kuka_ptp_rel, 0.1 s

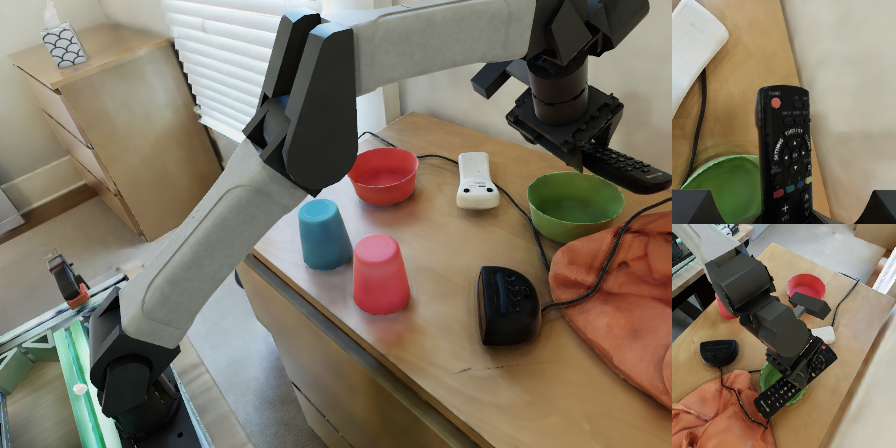R joints -7 146 141 -53 -17 -89, 615 -72 97, 53 23 -82, 85 -12 52, 37. Camera 97 -365 460, 33 71 -63, 84 -53 -16

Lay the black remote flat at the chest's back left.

PTP_REL {A1 -0.01, A2 0.33, A3 0.48, A4 -0.28, A5 -0.05, A6 -0.01}
GRIP(26.1)
